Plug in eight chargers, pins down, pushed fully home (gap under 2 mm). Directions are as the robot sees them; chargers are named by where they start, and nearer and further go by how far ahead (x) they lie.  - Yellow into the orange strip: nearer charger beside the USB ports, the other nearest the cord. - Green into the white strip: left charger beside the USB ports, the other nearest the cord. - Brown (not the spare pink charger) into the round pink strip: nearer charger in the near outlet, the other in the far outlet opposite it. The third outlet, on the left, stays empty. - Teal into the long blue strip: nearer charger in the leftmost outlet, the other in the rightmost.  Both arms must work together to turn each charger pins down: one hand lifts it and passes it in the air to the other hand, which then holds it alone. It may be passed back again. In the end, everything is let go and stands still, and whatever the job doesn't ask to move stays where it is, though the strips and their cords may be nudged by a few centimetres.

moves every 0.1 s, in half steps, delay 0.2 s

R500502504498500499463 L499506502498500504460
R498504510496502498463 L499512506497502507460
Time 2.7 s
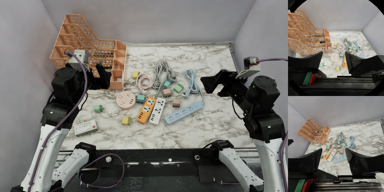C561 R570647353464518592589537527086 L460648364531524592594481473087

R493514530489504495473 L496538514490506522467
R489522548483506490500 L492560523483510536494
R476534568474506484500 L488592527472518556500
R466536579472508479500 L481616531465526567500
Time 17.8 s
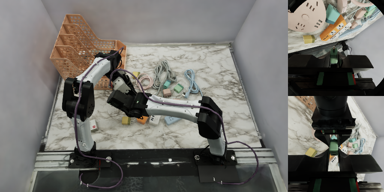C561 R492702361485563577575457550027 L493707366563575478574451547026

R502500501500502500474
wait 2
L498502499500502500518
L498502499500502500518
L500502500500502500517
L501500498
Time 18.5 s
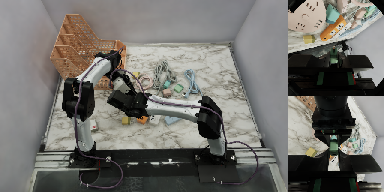C561 R492702361485563577575457550026 L493707366563575478574451547034

hold
hold
hold
hold
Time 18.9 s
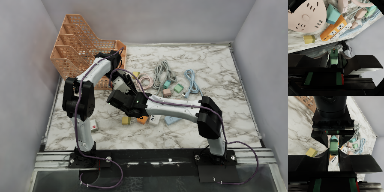C561 R492702361485562577575457550026 L493707366563575478574452547043

hold
R506498492 L496494505
R507494484 L491490509
R520500476489508504490 L477476522
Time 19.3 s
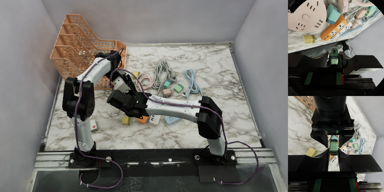C561 R492702361485563576575457550026 L492707365563575477574452546043

R533504471478518510490 L464464536
R544518481457538522490 L456500548520510520500
R550526492439554534490 L455544545535522540500
R552528502426572541490 L468582542548532559485
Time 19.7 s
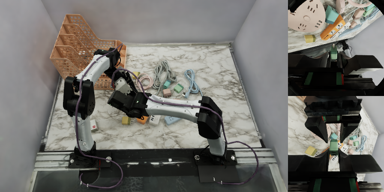C561 R495704359489566574578460548026 L490704369562575478575451545043

R560540503418584540490 L477598551560536567485
R558546483414588533490 L484590563563532564488
R552540462413590533490 L484578569564526558500
R545522455414592529490 L482554564551514543500
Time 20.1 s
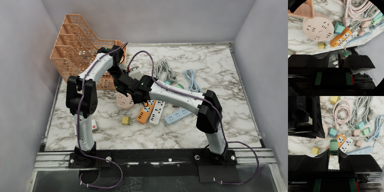C561 R503706364496586551598492520026 L486714374536592488592467521029

R541506453417596528490 L483534556541508530500
R532508458428586522490 L486514544529502518500
R526514457436572515490 L490508533520500509500
R514522456455546508490 L494502523514498504500
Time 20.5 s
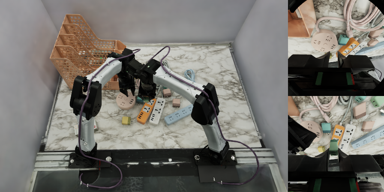C561 R509708364498598521596507474026 L485721379520598502598480508028

R503528460469524506490 L496500518510498502500
R493526462480510504490 L498500514510498502500
R496528465484502501490 L499500513508498501500
R494524471489500504490 L497500512508498501500
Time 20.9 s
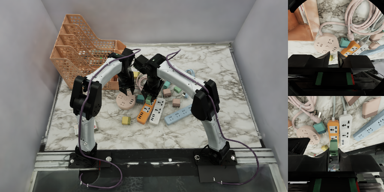C561 R511711362499600506589504454026 L485721381518598505598482507028

R490524474492496503490 L499496508
R490524474492496503490 L500494504
R490516474494496504490 L501492503
R490512474494496504490 L500492500
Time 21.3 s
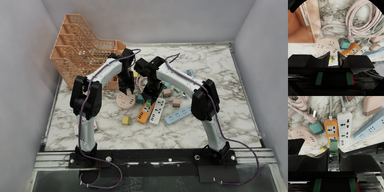C561 R511715361499600504588503453026 L484722382516598508598483507028

R492510474492496503490 L500492500
R494502475494496504490 L501492498
R494500475494496504490 L503492499
R494500475494496504490 L501494498
